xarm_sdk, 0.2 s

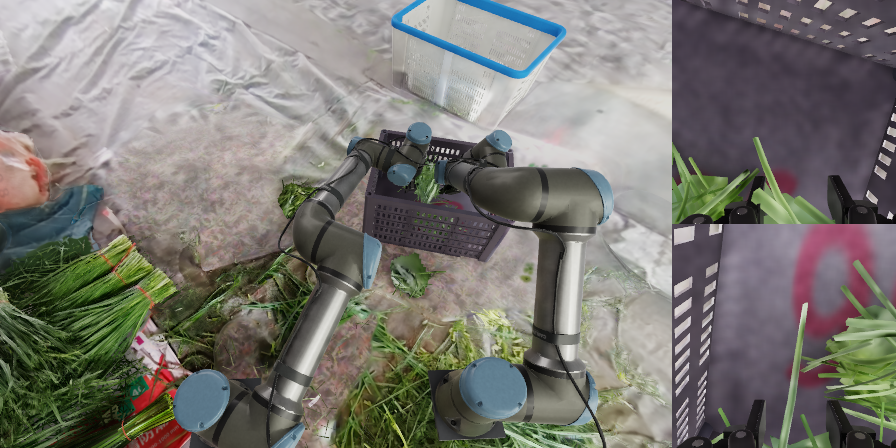R 759 -399 127, 16 36 -92, -99 0 -17, 44. L 756 -269 144, 17 -3 -99, 99 0 17, 44. Camera -144 24 1237, 56 -1 -83, -4 -100 -1
right.set_servo_cartesian([759.0, -399.2, 126.9, -169.5, 21.0, -86.4])
right.set_gripper_position(429)
left.set_servo_cartesian([756.1, -268.7, 144.2, 170.4, 1.6, 89.8])
left.set_gripper_position(431)

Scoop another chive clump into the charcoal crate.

right.set_servo_cartesian([760.3, -393.1, 116.6, -169.4, 22.1, -86.3])
right.set_gripper_position(423)
left.set_servo_cartesian([754.1, -271.8, 133.4, 170.4, 1.8, 89.6])
left.set_gripper_position(423)
